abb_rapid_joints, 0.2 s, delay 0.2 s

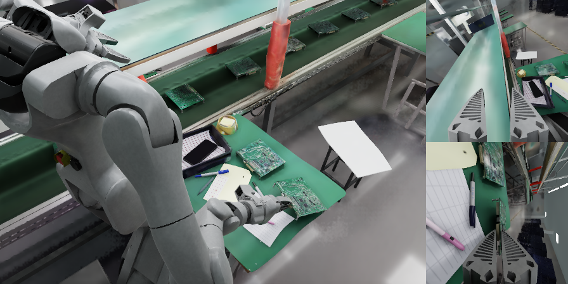R joints -117 -41 -23 -109 -28 -47 -18, 397 -411 65, 78 -34 -53, 45 -28 85, 11. L joints 161 66 -92 -168 -124 52 56, 358 260 471, 76 -1 -65, -30 -89 -34, 76. Camera -266 -536 1046, 57 38 -73, 56 -83 0
T_ROB_R: MoveAbsJ [-116.7,-41.4,-23.4,-108.7,-27.7,-46.7,-17.6], vmax, fine, tool0;
T_ROB_R: g_MoveTo 11.3;
T_ROB_L: MoveAbsJ [160.7,66.5,-92.2,-167.7,-123.8,52.4,55.8], vmax, fine, tool0;
T_ROB_L: g_MoveTo 76.4;

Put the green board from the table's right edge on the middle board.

T_ROB_R: MoveAbsJ [-117.4,-46.7,-19.6,-116.3,-25.3,-51.0,-9.0], vmax, fine, tool0;
T_ROB_R: g_MoveTo 0.0;
T_ROB_L: g_MoveTo 78.1;
